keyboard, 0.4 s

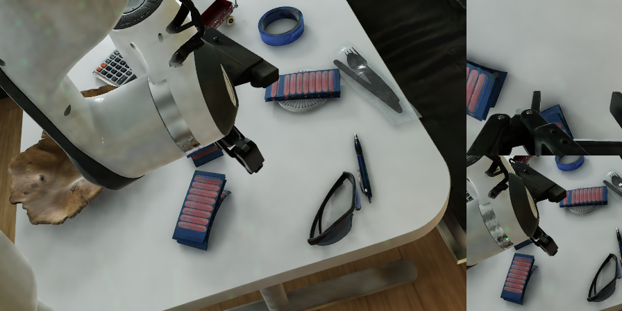R -158 631 472, 8 99 13, 67 4 -75, 70. Camera 717, -21 78 59, 97 25 0

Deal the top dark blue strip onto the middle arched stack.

> d37 w39 k1 e10 j1
